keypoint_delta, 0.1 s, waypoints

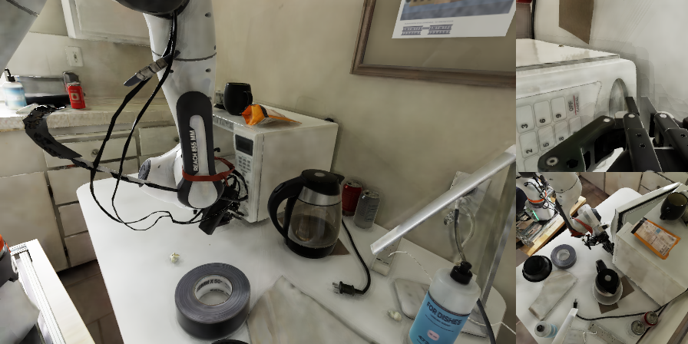R -30 452 707, 64 60 49, -47 80 -37, 11. Camera 483, 3 39 92, 100 -7 0

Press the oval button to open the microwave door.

R471453469500511488501502493
